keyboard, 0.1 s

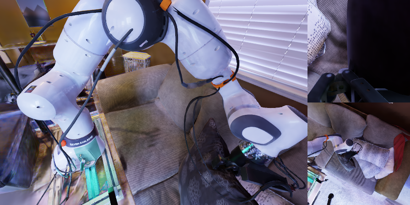R 272 545 262, -30 95 3, -95 -30 10, 68. Camera 878, 0 58 81, 100 0 0

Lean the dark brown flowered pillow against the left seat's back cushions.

> a8 r11 w8 x37
